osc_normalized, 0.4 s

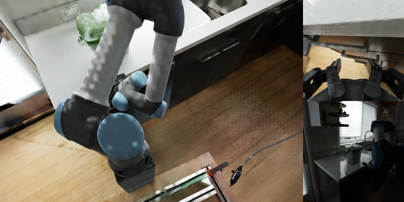R 404 -15 -69, 36 53 -77, 34 -84 -42, 51. Camera -204 0 849, 47 -20 -86, -41 -91 -1

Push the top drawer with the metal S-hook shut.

[-0.065, -0.008, 0.125, -0.004, 0.001, -0.001, -1.00]
